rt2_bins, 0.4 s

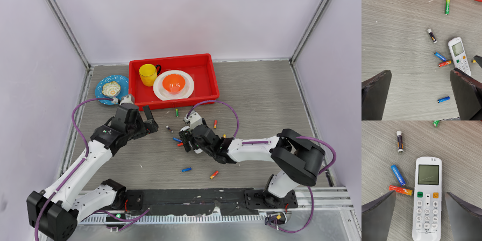R 257 5 64, 71 47 -52, 56 -83 0, 72. L 249 184 161, 68 -17 -71, 14 -93 35, 87. Camera -176 18 947, 50 3 -86, -1 -100 -4

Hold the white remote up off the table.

0 128 129 129 127 130 127 46 128 128 128 128 128 128 0
